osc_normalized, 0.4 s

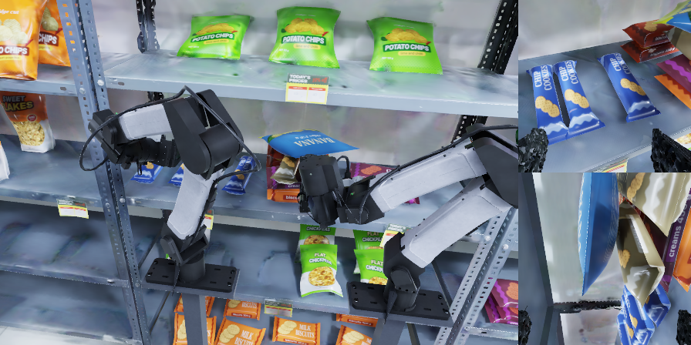R 204 -19 201, 98 17 -14, -13 -7 -99, 91. L 248 338 216, 87 -36 -35, -38 -93 1, 67. Camera -566 20 636, 86 10 -50, 13 -99 3

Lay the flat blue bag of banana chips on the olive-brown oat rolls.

[0.001, -0.001, -0.002, 0.000, -0.005, -0.003, -0.96, 0.000, 0.000, 0.000, 0.000, 0.000, 0.000, -0.43]
